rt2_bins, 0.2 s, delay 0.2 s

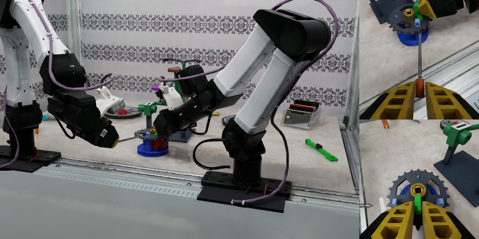R 142 -42 75, 40 75 -52, 88 -47 0, 8. L 6 39 73, 69 -32 -65, -47 -88 -7, 10. Camera -865 -412 398, 92 29 -27, 30 -95 1

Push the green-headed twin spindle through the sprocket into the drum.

0 128 128 125 127 128 128 237 128 128 128 128 128 128 255
